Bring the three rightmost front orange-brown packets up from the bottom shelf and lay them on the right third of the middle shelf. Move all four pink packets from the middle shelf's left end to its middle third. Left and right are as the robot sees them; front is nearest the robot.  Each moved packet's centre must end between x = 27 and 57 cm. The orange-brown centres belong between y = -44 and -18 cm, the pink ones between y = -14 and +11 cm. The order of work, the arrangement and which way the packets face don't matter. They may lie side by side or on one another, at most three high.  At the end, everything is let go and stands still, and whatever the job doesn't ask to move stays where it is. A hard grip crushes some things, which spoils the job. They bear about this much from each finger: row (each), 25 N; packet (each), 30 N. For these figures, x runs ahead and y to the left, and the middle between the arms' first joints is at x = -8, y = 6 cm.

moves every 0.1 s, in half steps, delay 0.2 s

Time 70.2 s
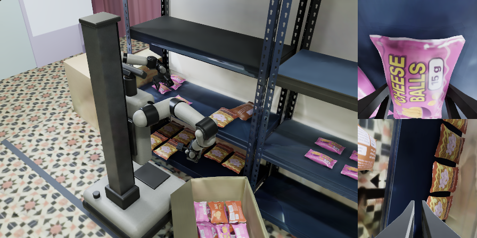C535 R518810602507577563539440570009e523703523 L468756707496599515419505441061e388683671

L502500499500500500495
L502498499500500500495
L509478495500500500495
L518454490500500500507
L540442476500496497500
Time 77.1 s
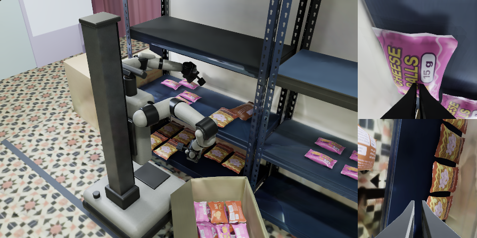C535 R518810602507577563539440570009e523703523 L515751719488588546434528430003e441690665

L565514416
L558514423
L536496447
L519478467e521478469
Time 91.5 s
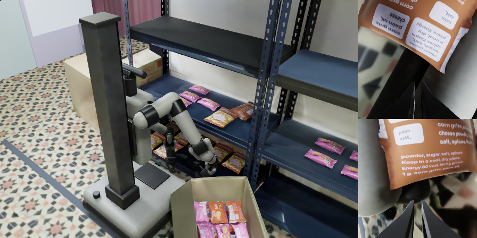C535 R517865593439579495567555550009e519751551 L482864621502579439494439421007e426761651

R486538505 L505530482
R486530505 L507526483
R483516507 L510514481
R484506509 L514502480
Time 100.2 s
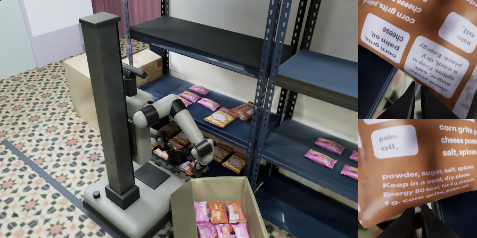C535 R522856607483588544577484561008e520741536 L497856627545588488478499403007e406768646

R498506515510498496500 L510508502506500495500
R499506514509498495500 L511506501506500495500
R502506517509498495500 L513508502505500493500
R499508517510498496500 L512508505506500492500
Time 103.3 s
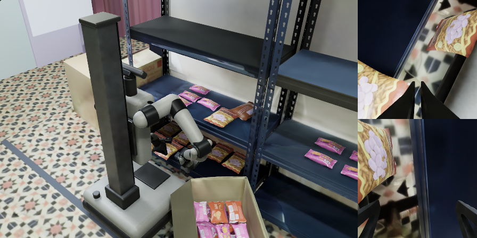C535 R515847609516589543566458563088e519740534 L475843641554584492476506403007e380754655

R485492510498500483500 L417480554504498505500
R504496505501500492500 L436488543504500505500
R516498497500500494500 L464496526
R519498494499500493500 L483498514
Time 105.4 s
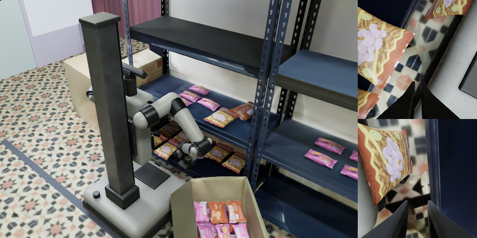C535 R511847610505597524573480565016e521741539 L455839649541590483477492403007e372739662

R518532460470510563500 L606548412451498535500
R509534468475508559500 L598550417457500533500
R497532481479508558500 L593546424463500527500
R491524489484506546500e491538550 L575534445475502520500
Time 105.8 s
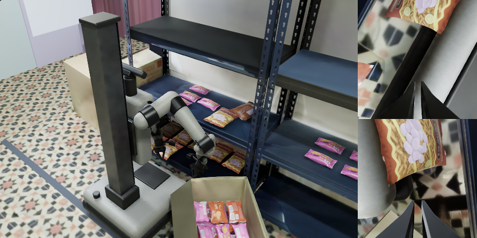C535 R517853600468595504577523559008e523738541 L468849635517588456485458410007e393756659

R488518495491504532500e490528543 L555522463484502512500
R480506504497498518500 L531508484493502504500
R486498515501498507500 L511502498
R492496512 L501502504
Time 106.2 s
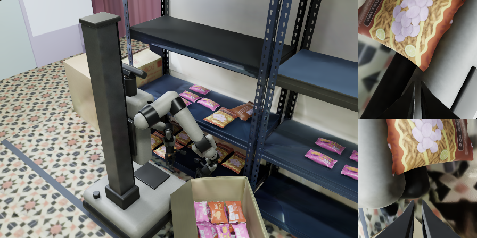C535 R519859594441581495569553549008e522745550 L481857623503578438494438422007e418762652

R492496509 L501502504
R492496509 L501502504
R492496507 L501502504
R495496507
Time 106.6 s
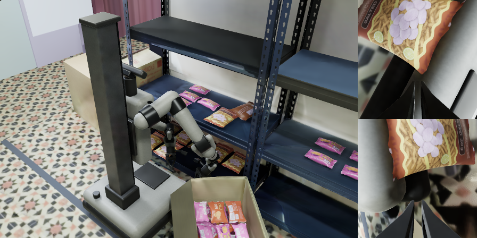C535 R518860595439579495567555549008e521746551 L482857622502577437494437423007e420762652

R497498503
R497498503
R497500503
hold
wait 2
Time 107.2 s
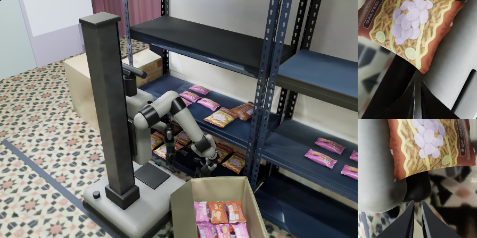C535 R518859596439579495567555550008e521746552 L482857622502578437494438422007e420762652

hold
R492518497 L495520497
R483538496 L489542494
R473552497 L482554489
R465556493 L486552478498500501500
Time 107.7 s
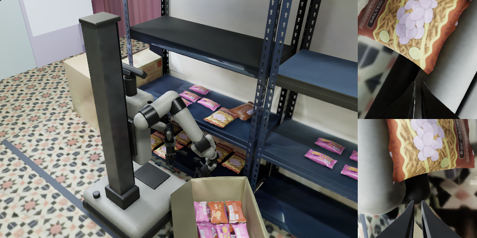C535 R517860597439579495567555550008e521747552 L482859623503578438493438422007e421762652

R477536498 L497528481
R487530501 L502524485
R493534501503502497500 L505528485
R494528500 L504522486
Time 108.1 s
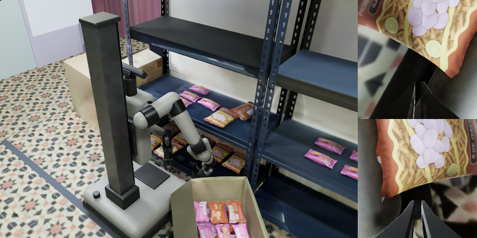C535 R512869595437578494566556550008e517753555 L478869623501579439495439421007e423764648

R483524499 L503516479
R489524502 L510512481
R494520505 L510510484
R490512506 L511504482
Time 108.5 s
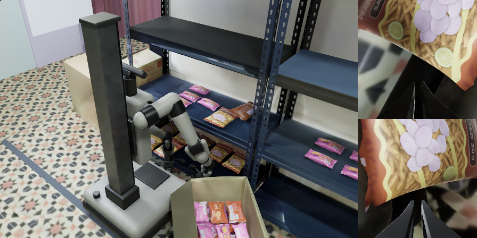C535 R511874596438578495566555551008e514757558 L479874621502579439494439421007e428765645

R488506508 L512500484
R493504504 L514498485
R490504506 L514498485
R487504506 L512498484
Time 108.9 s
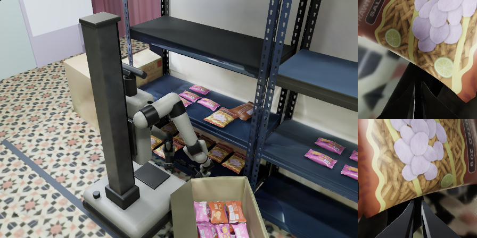C535 R509875597438579496566555551008e513758560 L480875620502579439494439421007e430765643

R488504505 L511500485
R493504501 L506500489
R494504500 L503498492
R496504498 L503498492
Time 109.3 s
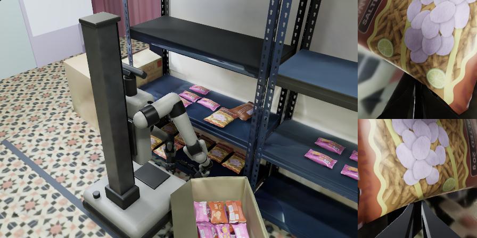C535 R508875599439579496566554551008e513758560 L482875618502579439494439421007e432765642

R496504498 L501500492
R495504497 L501498492
R495502497 L503498495
hold
hold
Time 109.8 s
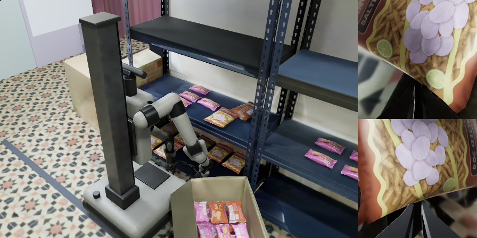C535 R508876599439579496567554551008e513759560 L482875618502579439494439421007e432765642

hold
R500502497 L499500498
R502504496 L496500501
R502506493 L494502500
R498508494 L499502498
R496504501 L502502496
R495502507 L505502496
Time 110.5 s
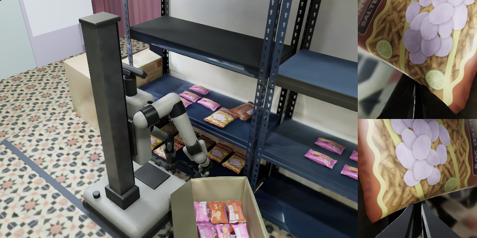C535 R507876598439579496567555550008e512759560 L482875618502579438494439421007e432765642

R497500508 L505502496
R497500508 L508502493
R497500508 L508500493
R497500508 L506500495
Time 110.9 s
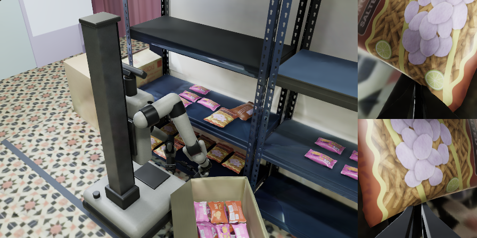C535 R507877597439579496567555550008e512759560 L482876617502579438495439421007e433765642

R497500508 L505500496
R495500510 L505500496
R495498510 L506498495
R497498508 L506498495
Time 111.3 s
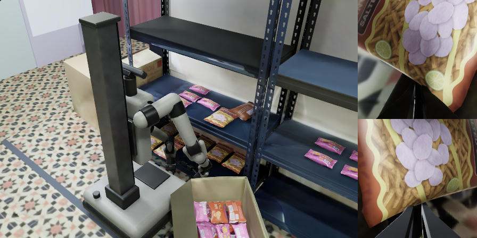C535 R507877597439579496567555550008e512759560 L482876617501579439495439421007e433765641

R497498508 L502500496
R495498507
R495498507 L503500497
R497496508 L506496498
R498492510 L510490499
R501484513 L508484503
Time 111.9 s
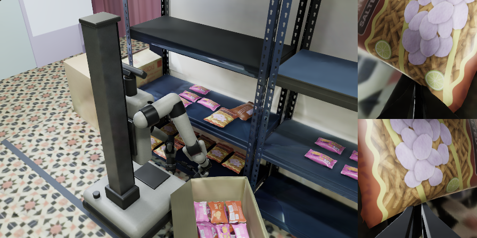C535 R507877597439579495567554550008e512759560 L482876617501579439494439421007e433765641

R506476516 L515476508
R509472516 L521470511
R513470518 L525466513
R510474518 L523468511
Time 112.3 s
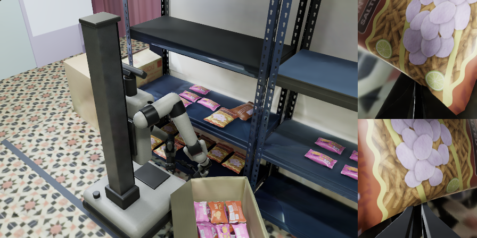C535 R507875598439579495567555550008e513758559 L482875618501579439496439421007e432765642

R508476515 L521472511
R502484509 L515482505
R497492503 L511488501
R493496498 L509492498
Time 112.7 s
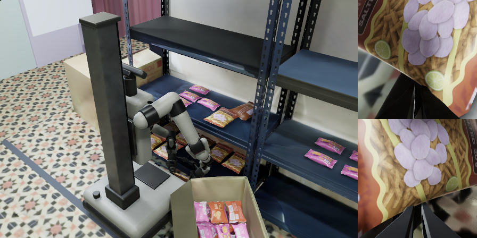C535 R510870602440580496568553550008e515755558 L484870621501579439496439421007e430764645

R493496498 L509492498
R497496500 L510492499
R497496500 L511492498
R497498500 L509492498
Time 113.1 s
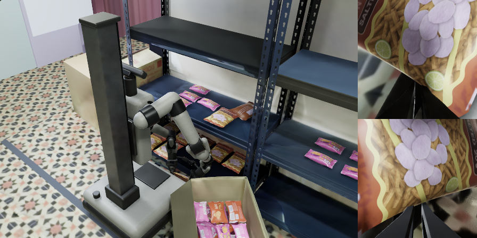C535 R510870602440580496568554550008e516754558 L484869621501579439496439421007e430764645

L511492498
R504478489500498503500 L518474484497498497500
R511458477500496500500 L526454469499496496500
R518446466 L536440456498496494500
R523444469502496499500 L536436450498498494500
R523442472 L532436448496498495500
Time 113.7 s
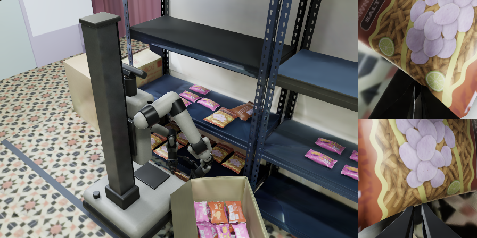C535 R510866599439579494567555551008e518752555 L485866619502580440497440420007e428764645

R520442472502496499500 L529438448496498495500
R519442470502498496500 L529438448496498493500
R520440472503498495500 L530438450496498490500
R517438471506500492500 L529438448497500487500
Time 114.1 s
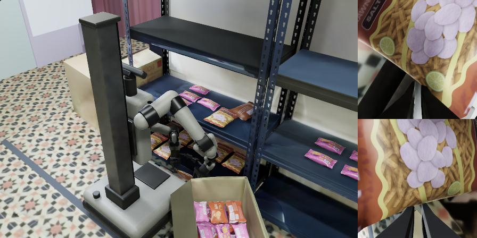C535 R515855591440580492566554552008e523741547 L490856611504581441498441419007e424767644

R517438471506500489500 L529438448497500484500
R514438467505502488500 L526438448497502481500
R512438465505504485500 L525440446497504481500
R511436464505504482500 L525440446499506477500
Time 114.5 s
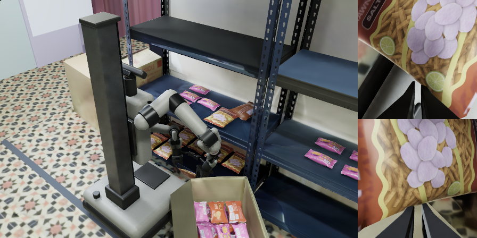C535 R520842583447585494570547553008e526726537 L495845603511581443494443418007e419770640

R509436465506504479500 L525440446499508474500
R509436465507506478500 L526440448499508472500e487496506
R508434464509508476500 L526442451502510469500e489494509
R507432465509508476500 L526438454501512470500
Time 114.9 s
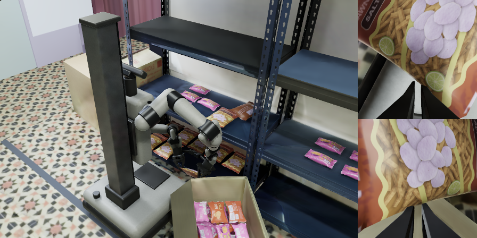C535 R523830574460592497578535552008e525709530 L499836594520580444483447417007e416772637

R508434467509510476500 L528436457502512472500
R511434470507512481500 L532434461502512475500
R509434468507512483500 L532432461502514477500
R510434472508512485500 L536430466503516479500
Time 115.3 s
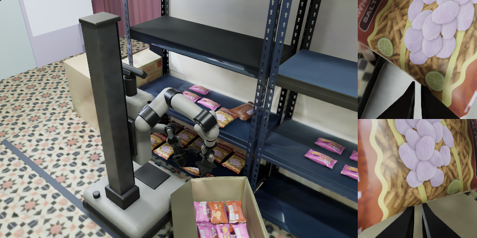C535 R525818565476597503586519547008e520693524 L503827587529578444468453418007e415771638

R512432474507514486500 L536426466501516480500
R513432475506514489500 L536422468500518484500
R511434477506516492500 L533422468499520487500
R513434475506518495500e432450474 L535420467499522490500
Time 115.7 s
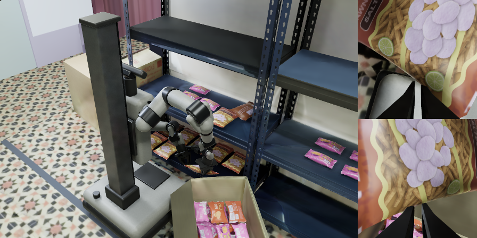C535 R527806557487599507592509539008e511679520 L508816581532576443456459420007e420769639

R513434478507518496500e427456474 L533422468499522493500
R521440487507514496500 L528430468499522496500
R522446492506512495500 L518440469497520497500
R508468501506506498500 L504464478497514500500
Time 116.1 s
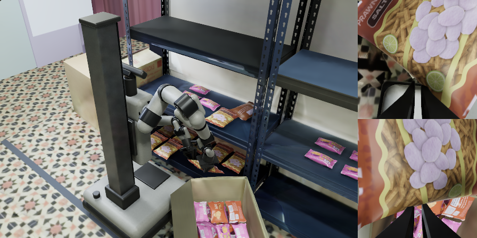C535 R528794550491599510596506526008e499669516 L516803578529576441445463425007e430765641

R504484510 L497482484497508500500e514486509
R502494514 L490494485496506501500
R502494514 L494494487
R500494516 L494494487
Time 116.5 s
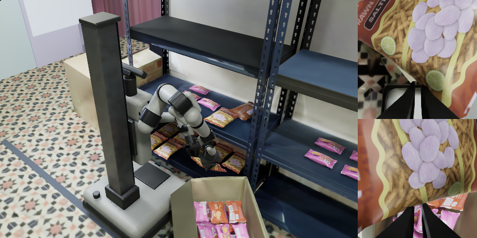C535 R530789548493599511598504522008e494666515 L518798576526575440440464428007e436761642

R500494516 L491494487
R502494514 L492492488
R502494514 L492492488
R505474506504504499500 L501472480499510498500
R509454495506510498500 L510454472499516498500
R518440487506514495500 L518434466497522497500
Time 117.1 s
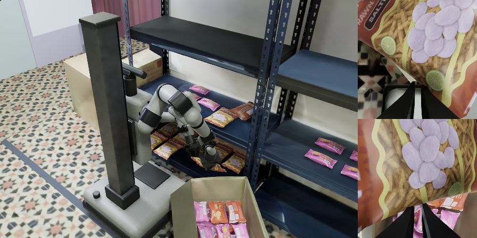C535 R530789548493599511598504522008e494666515 L518798576526575440440464429007e436761642

R519436486506516495500 L521430466497524497500
R518434487507516496500 L518432466500524497500
R517436486507516496500e432488486 L518434466500522497500
R518436484506514495500e433494484 L517436464502524499500e559424507
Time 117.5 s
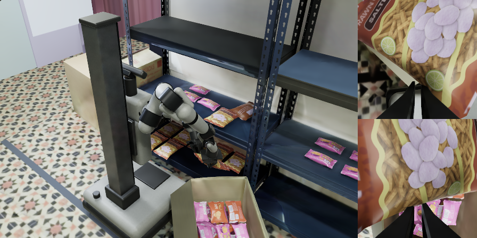C535 R532779543495599513600503509008e483661514 L523788572520576438432465436007e446752643

R518436484505516496500 L517434464500524500500e559416507
R517438480505518496500 L521428466499524496500
R517438480503518495500 L524428466499522496500
R511438482505518496500 L521432466500522497500
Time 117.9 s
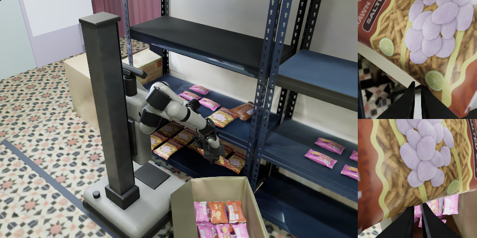C535 R535767538499599516600502497008e471658512 L528777568512577437424467444007e457739644

R514436483505516496500 L525428468500522497500
R512438484505516496500e450508491 L525428470502522496500
R511440485506516495500e451512487 L524428473503522495500
R513438497512514492500 L522424483509520492500e526404478
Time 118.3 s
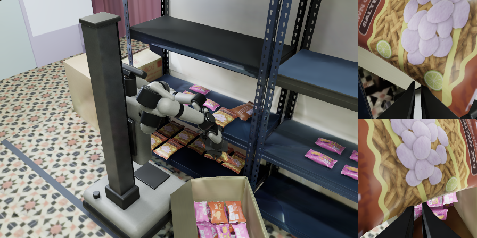C535 R537757534502598517599500486008e463657512 L532767564505577437418467453007e464726642

R514438504515514492500 L520420493512518492500e518402479
R510448521520510493500 L509424511517514493500
R508456533523504490500 L503432524522510492500
R505468551528498489500e471538473 L493446541526504490500
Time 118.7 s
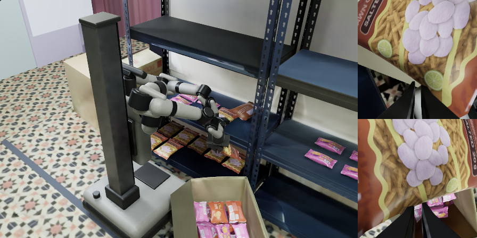C535 R539745533508597524597498474008e454659510 L539752564501582443412474461007e469707638

R503478564529494488500e475544469 L488454550526498490500
R501486571529490488500 L485466556526496490500
R502488570528488486500 L486470554525496492500e479448518
R501490550519492491500 L489482533516498494500e484458509
